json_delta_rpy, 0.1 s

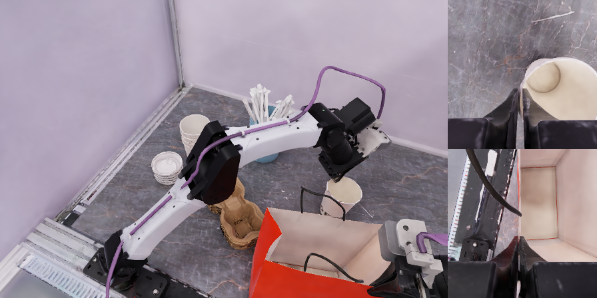R 103 -157 261, -14 75 -64, 98 22 4, 2. L 428 -89 111, 34 -45 -82, -77 -64 3, 5. Camera -119 -2 733, 61 27 -74, 41 -91 0

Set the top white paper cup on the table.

{"right": {"grip": 0.00}, "left": {"position": {"x": 0.1, "y": 0.5, "z": -0.2}, "rotation": {"roll": -0.1, "pitch": 0.2, "yaw": 0.0}, "grip": 0.03}}
